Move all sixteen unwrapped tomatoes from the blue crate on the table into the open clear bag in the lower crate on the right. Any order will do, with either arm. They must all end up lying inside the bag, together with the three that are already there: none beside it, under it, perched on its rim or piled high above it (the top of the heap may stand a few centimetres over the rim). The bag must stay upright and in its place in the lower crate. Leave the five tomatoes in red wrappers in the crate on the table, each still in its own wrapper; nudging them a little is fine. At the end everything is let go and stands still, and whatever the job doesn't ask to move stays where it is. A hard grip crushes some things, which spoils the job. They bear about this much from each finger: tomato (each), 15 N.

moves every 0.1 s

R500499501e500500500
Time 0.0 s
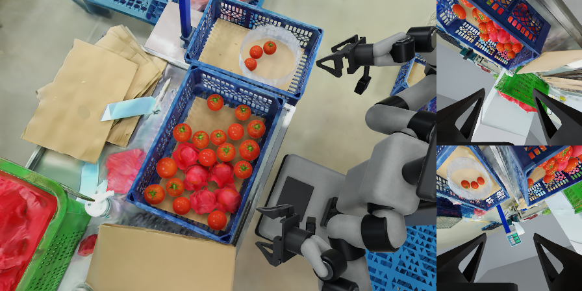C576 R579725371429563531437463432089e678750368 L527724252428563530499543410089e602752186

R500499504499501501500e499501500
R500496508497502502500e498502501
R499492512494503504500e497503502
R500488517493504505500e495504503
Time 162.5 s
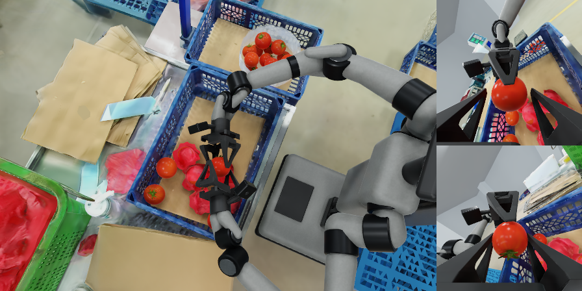C576 R504742293498496400428569498060e588719365 L503742294497528596566572481082e570733188

R507498538504500503500 L492498474492500504500
R511498553507500505500 L485501470489500507500
R520500563512499509500 L471511476483499512500
R527502564516498511500 L463519486478499516500
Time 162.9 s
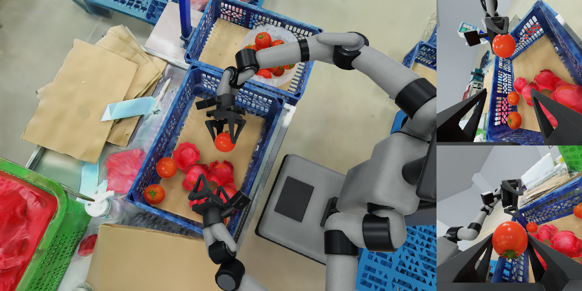C576 R509742313499507400422562506060e595714371 L496746284491545589558575468082e571733189

R532504564520497512500 L464527503472500518500
R532505565523497513500 L466530513470500519500
R532505565525497514500 L470530519469500519500
R533504564526496514500 L472530521469500518500
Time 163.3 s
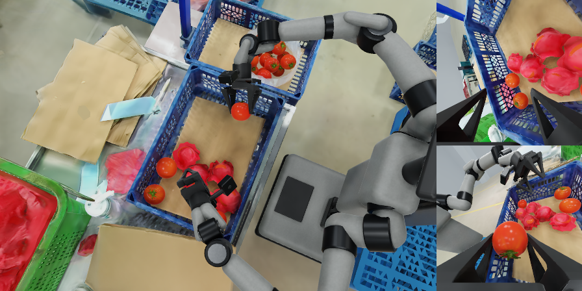C576 R521746338499539408411542519060e609704377 L483759288475573564540568438082e560718197

R533505564527495512500 L471530523469500519500
R533506565528494511500 L472530526469500520500
R532510563529493510500 L473535525473500517500
R533514562528492509500 L475542522477501513500
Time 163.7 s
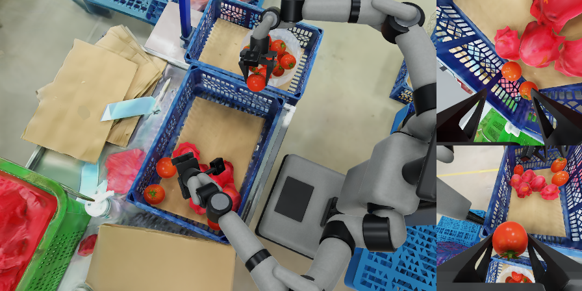C576 R533750363498571430404518522060e622696379 L471770296454583532525547415082e550706213

R533520560527491507500 L480537515484500508500
R533524560526491506500 L488529511491501505500
R531530557525490505500 L493515505497500502500
R530532555523489504500 L496505501
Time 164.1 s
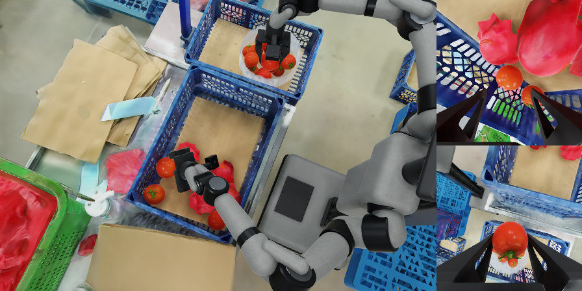C576 R546760386499592460401503510060e631695380 L467780299450583523522538410082e544706224

R529538551520488503500 L498500500e499494505
R529543550518488502500 Le500493506
R528552544516490501500
R524556538514490501500 L499498501
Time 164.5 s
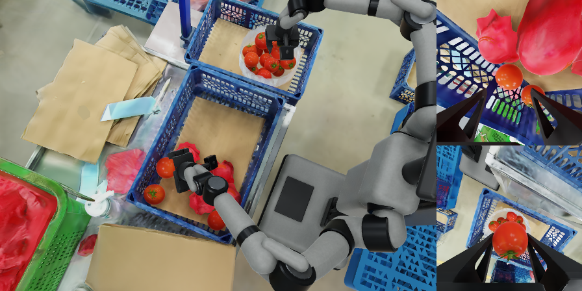C576 R556778404500599485400499492060e633698382 L466780299449583523522538410082e544705225

R517562526511489500500
R513567518509490499500
R506566505505492499500
R502561498503494500500
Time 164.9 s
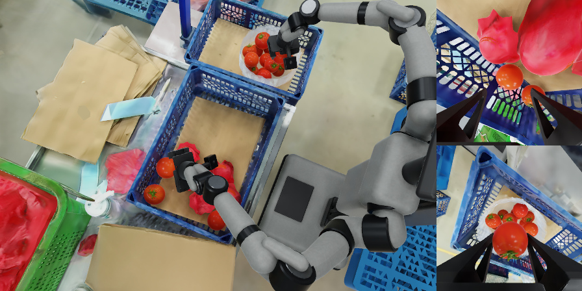C576 R561803411501600496402500480060e629707384 L466780300449583523522538410082e544704225

R500544497502497500500
R501532499
R499514502
R497504502
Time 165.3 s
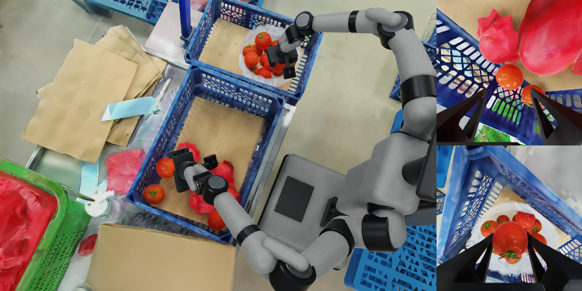C576 R562815410503600497402502478060e626713384 L466780299449583523522538410082e544704225

R496498502
R496498503
R497498503
R497498503
R498499502
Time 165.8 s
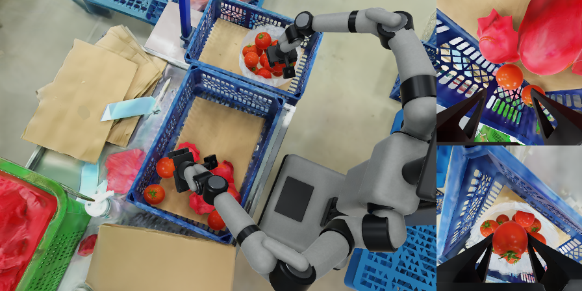C576 R562814411502600497402502479060e625713384 L466780299449583523522538410082e544704225

R498499501
hold
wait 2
R499507500 L495507502
R499516500 L491514503
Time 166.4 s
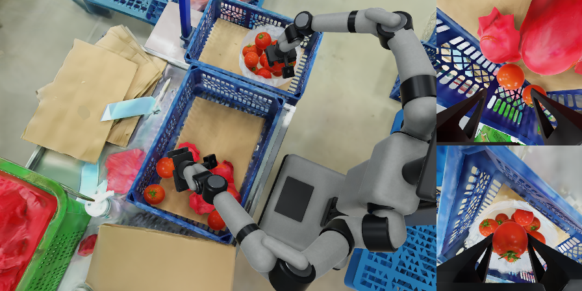C576 R560815412501600498402501479060e625714384 L464780300448582523522539410082e544705226

R500522499 L489521504501500501500
R504526496 L492526503
R503523497 L493525503
R501519498 L491520503
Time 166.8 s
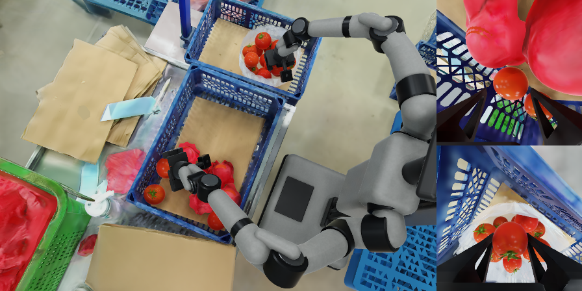C576 R561823411501600498402501479060e622718384 L459786301447581523522540411082e541709231

R501512498 L492518504
R501505498 L495520504
R501501499 L499516502
L503510501
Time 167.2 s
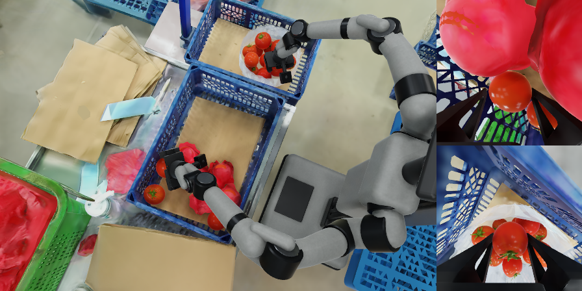C576 R561825411502600498402501479060e621720384 L457791303446581523522540411082e540712235

L503504500
L502503500
L502503500
L502503500
L502503500
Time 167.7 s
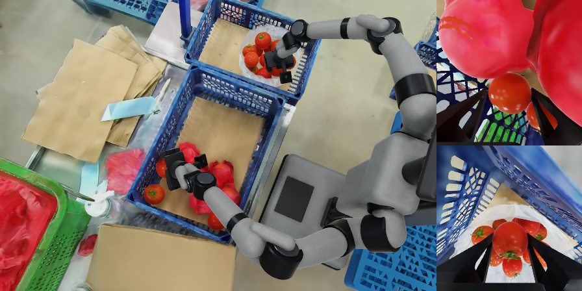C576 R561825411502600498402501479060e621720384 L457791303447582523522540411082e540713235

L501502500
hold
hold
hold
hold
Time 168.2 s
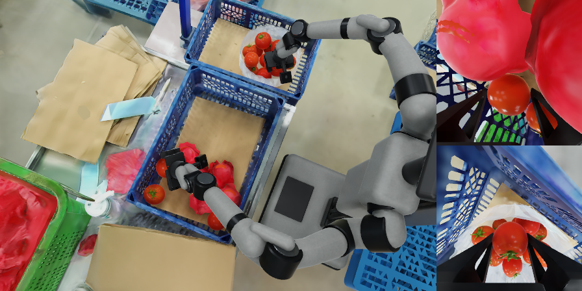C576 R561825411502600498402501479060e621720384 L457792303447582523522540411082e540713235

R501500500500499500530 L500500500501500500495
R501500500500499500530 L500500500501500500495
R500501500500500500520 L500500500500500500495
L500500500500500500495
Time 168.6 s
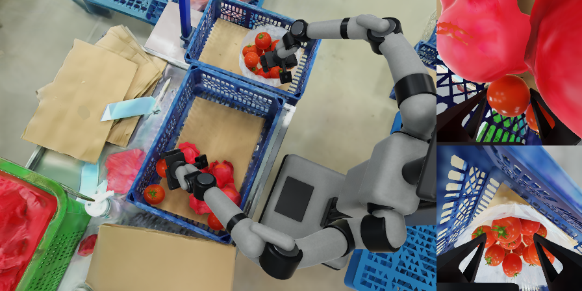C576 R561825411502600498402501478089e621720384 L457792303447582524522540411076e540713234

L500500500500500500495
L500499500500500500495
L500499500500500500495
L500500500500500500495
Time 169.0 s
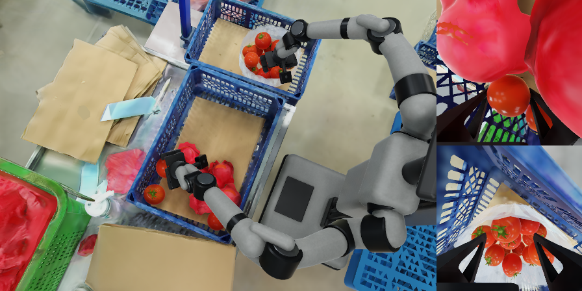C576 R561825411501600498402501478089e622719384 L457792303447582524522540411073e540713234

L500500500500500500495
R500490500 L504491499501501500508
R500479500 L507483497
R500460501499501500500 L516468496505504498500
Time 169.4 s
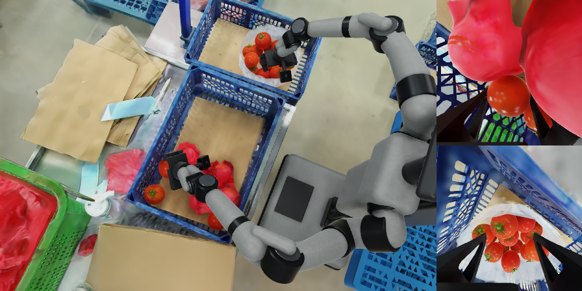C576 R560820410500600497402500479089e623716384 L461791302450583526521541411073e541712231

R502448502498502500500 L520453496508507497500
R500437499494504502500 L531447503515512495500
R497432495491506503500 L540448511519515494500
R491433485487508504500 L547455519524518492500e516498468
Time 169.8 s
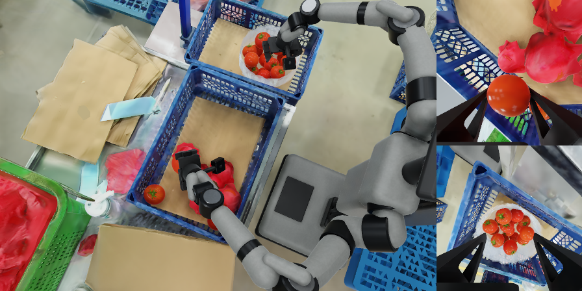C576 R558796408497599486401495486089e630706384 L476774305466579551510557418073e547708217

R483436477484509505500 L547460521526519490500e511503477
R476445465479508505500 L546463521526518490500
R473453459475508505500 L546466521526517490500
R470459454471507504500 L550466524526517491500
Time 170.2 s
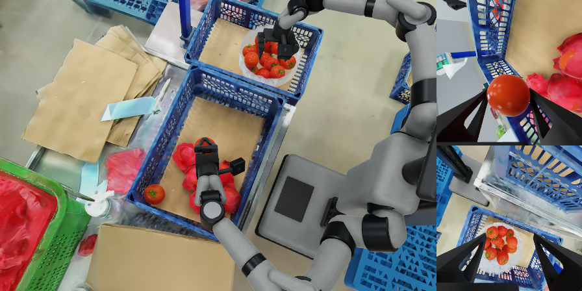C576 R548773394484589457401484503089e632701383 L495760314493558581502582442073e550710211

R470463451469506503500 L554469524525517491500
R469467448467504502500 L548473521519512493500
R472470447466503500500 L541476519513508495500e502494498
R472470445465502498500 L528481513508504498500e502488500
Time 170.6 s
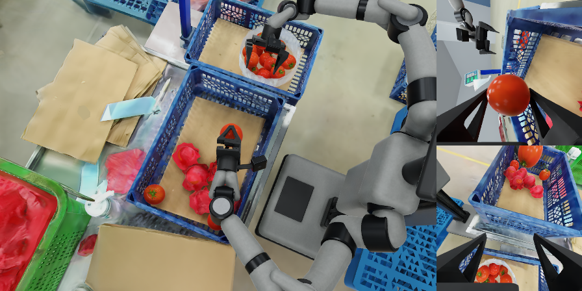C576 R535758374476559423403485519089e628705384 L514751322513537592502593462073e550713209

R472469444465501497500 L517484509504502501500
R473471442469500497500 L504489505
R474474439472499496500 L499493501
R476482441479499497500 L499496501
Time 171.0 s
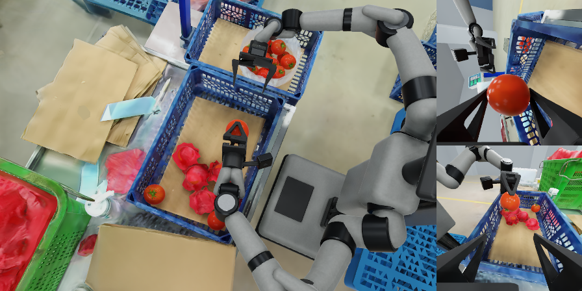C576 R524746352476524406403498524089e622710384 L517749323514536592502593464073e551710209

R480490445486500498500 L499496501
R488498458493500498500 L499496501
R494504469498499498500 L499496501
R498504484 L499497500
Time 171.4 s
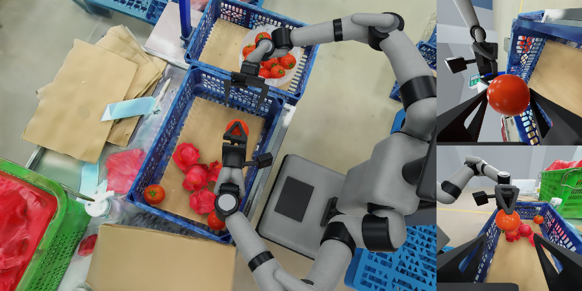C576 R519745337477515404403501524089e618712383 L517748323513536593501593464073e551710209

R500502494 L499498500
R501502499 Le500495502
R501502499
R501502499
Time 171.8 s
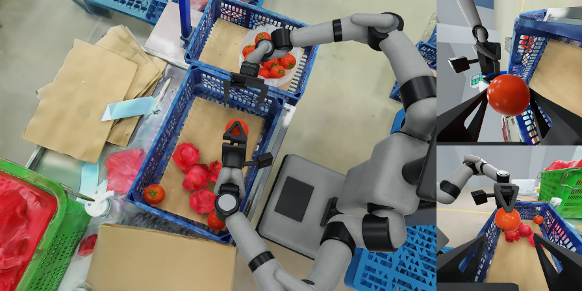C576 R518745337476515404403501524089e617712383 L517747323512534593501594465073e551709209

R501502498
R501502498 L500502500
R501502499 L500502500
hold
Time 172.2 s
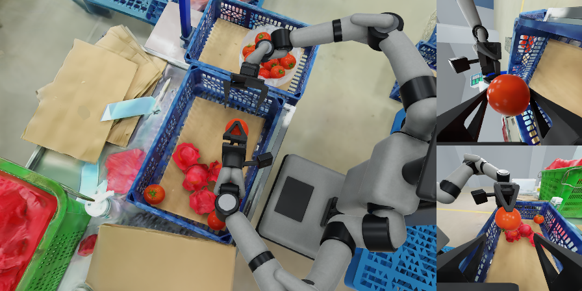C576 R519745337477515404403502524089e617712383 L517747323512534593501594465073e551709209

hold
hold
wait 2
R499501491500500500495
R498501482500500500495
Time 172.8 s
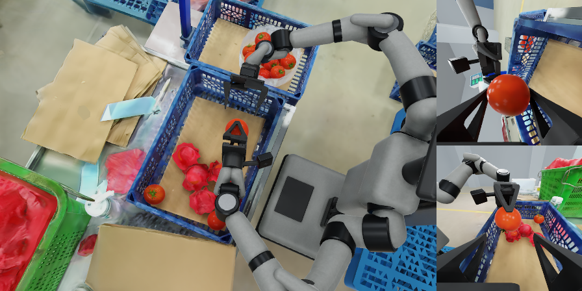C576 R519746335477516404403502524086e617712382 L517747323512535593501594465073e551709209

R495501468499500500495
R493501460499500501495
R494502465500499501495
R495502473500499500495
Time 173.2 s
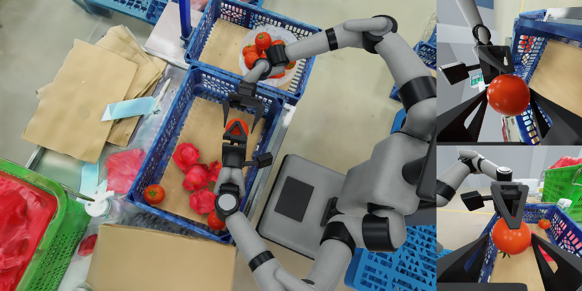C576 R517747321478515404403502523078e614713381 L517747323512535593501594465073e551709209

R496500488500500500495
R498499497500501500495
R500499500500501500495
R500499500500501500495
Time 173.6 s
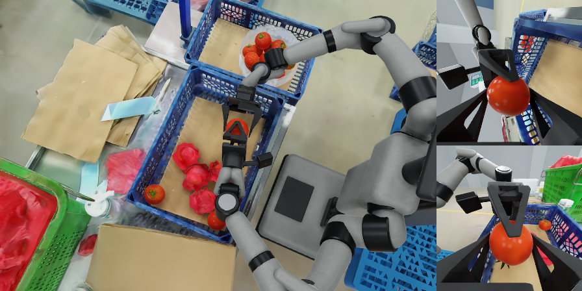C576 R516747319477515404403502523071e612713381 L517747323512535593501594465073e551709209

R499499501500500500495
R500499500500500500495
R500499501500500500495
R500499502500500500495
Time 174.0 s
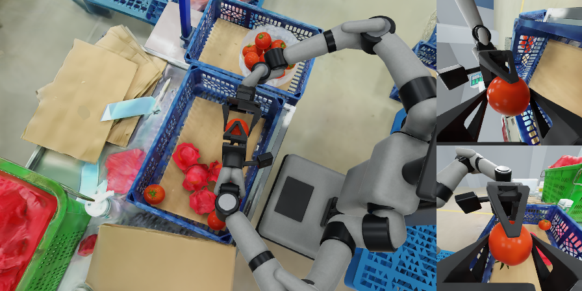C576 R516747319477515404403502524070e612713381 L517747323512535593501594465073e551709209

R500500501500500501508
R500500500 L499500500500500500514
L499500500500500500510
L501501500500500500506
